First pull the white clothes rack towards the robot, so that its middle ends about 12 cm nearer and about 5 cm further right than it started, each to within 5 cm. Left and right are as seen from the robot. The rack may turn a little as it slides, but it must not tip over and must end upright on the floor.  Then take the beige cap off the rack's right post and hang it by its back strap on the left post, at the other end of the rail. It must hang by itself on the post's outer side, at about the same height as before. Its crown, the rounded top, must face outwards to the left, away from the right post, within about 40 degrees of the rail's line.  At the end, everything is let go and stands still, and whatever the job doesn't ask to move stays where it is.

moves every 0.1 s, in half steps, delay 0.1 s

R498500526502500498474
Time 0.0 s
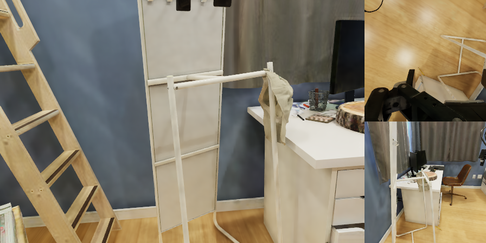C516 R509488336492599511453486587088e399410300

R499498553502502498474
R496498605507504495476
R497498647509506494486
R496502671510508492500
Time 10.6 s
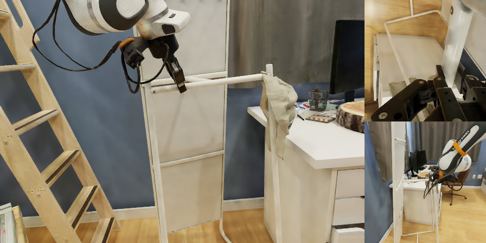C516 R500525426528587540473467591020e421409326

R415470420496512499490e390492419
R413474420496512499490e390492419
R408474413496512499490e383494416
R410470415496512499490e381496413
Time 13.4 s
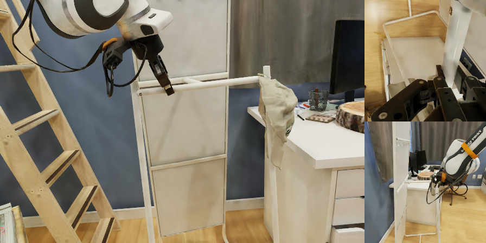C516 R492524419530587538482466592020e412408320

R407434407493512496490e338524380
R407432407493512496490e336524377
R413436410493510496490e343524383
R413432410493510496490e341524382
R414434412493510496490e345526383
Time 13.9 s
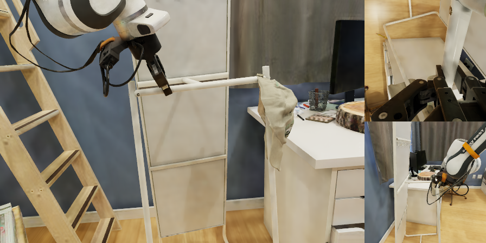C516 R490524417530588537484466593020e411408319

R420434415493510496490e348526388
R420432415493510496490e348526388
R420428415493510496490e348526388
R420426415493510496490e348526388
R500500500500500500490
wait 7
R500500500500500500525
R500500500500500500525
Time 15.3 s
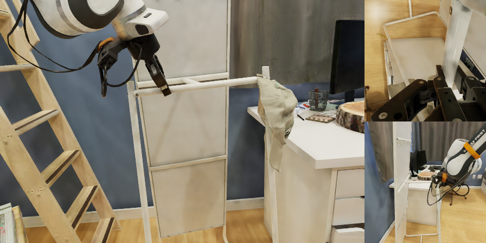C516 R490524417531588537484466593020e410408318

R500500500500500500525
R501496504502500500516
R504490509502500498507
R504490511
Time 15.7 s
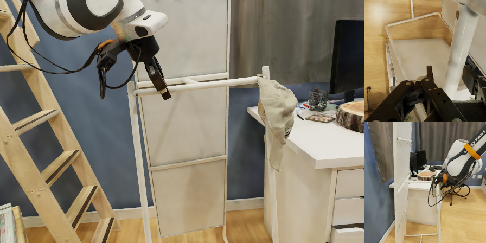C516 R489526415530588536484467593045e410408318

R504490511
R504494509
R505496507
R503498507
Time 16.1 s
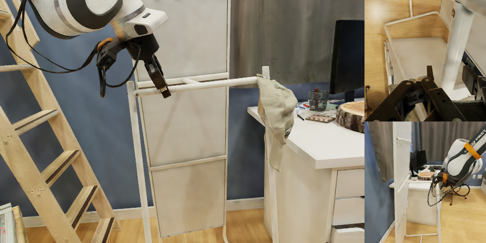C516 R489524416531588537484466593044e409408318

R503500505
R502502502
R497490497
R492476490
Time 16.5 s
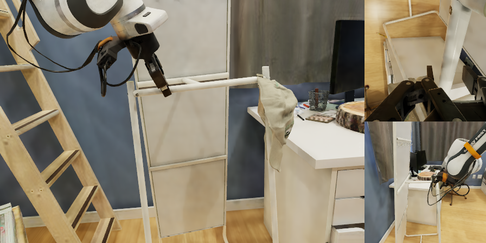C516 R490524417531587537484466593044e409408318

R483456482
R475440472
R479440453496496499500
R485446435496494499500
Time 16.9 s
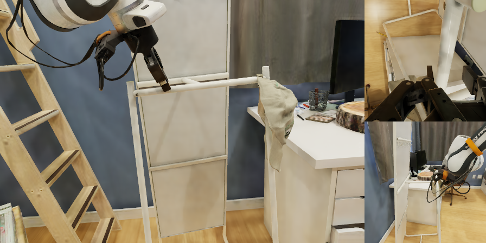C516 R489519415532587538485466593044e406408315

R515472419495492497500
R540498408493490496500
R572528413490486492500
R596548422486482491500
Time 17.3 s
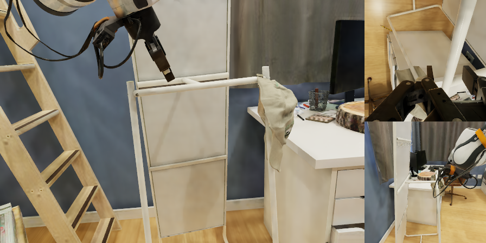C516 R494513406534587537481468593044e401409308

R619562441483478486500
R636574455481476482500
R647582474479476481500
R654586488477476481500
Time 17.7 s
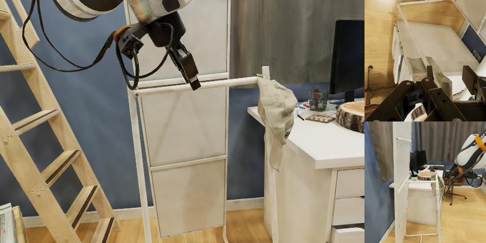C516 R510519395537586535471475593044e410408312

R657590501477476481500
R660590507479476481500
R650590516481478482500
R643590522483480484500
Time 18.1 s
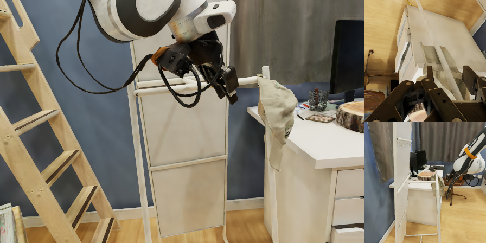C516 R532530393542585531460487591044e429410324

R619582527486482487500
R598574531488484489500
R570556527491488492500
R546542526493490494500
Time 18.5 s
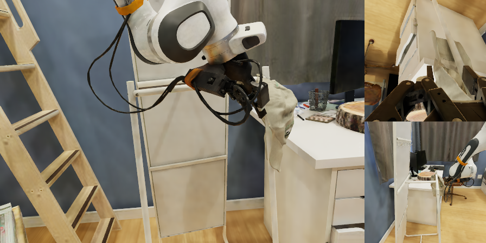C516 R548540396545585529454494589044e445417334

R527526518495492497500
R516514510497494497500
R509506506497494497500
R505504503497494497500
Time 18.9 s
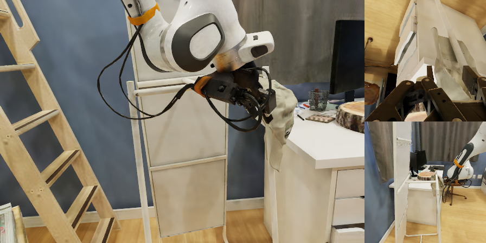C516 R552544398545585529453495588044e450420337

R503506503497494497500
R502506500497494497500
R502508500497496497500
R502506498
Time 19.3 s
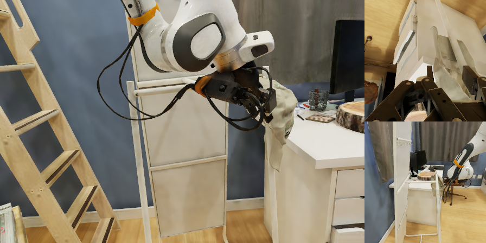C516 R552544399545584529452496588044e450421337

R502504498
hold
R499498504
R499498506
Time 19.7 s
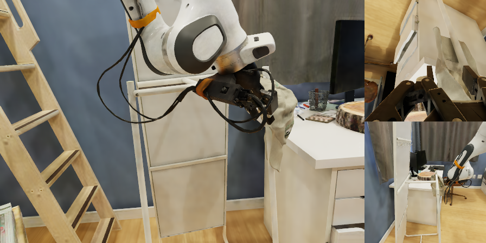C516 R552545398546584528451497587044e450421338

hold
hold
hold
hold
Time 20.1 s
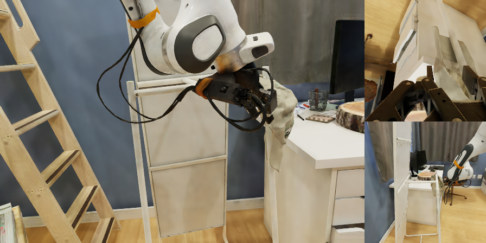C516 R552545399546584528451498587044e450421338

hold
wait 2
R509522504
R520542510500502502500
R537568518498502502500
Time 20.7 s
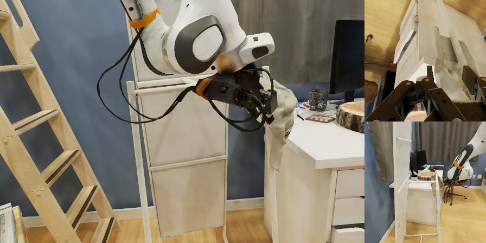C516 R553546399546584528451497587044e451422339

R550588523
R554592526
R554588526
R546570522
